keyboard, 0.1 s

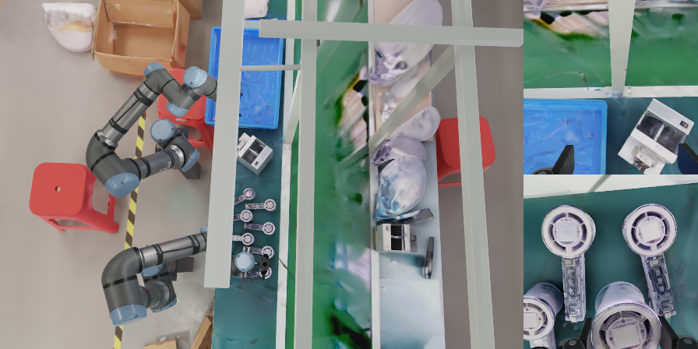R -64 2013 19, 0 100 0, -12 0 -99, 59. L -88 1683 653, 50 87 -2, -5 0 -100, 88. Camera 2127, 0 98 21, 100 0 0

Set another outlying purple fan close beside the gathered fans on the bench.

R> f6 x40
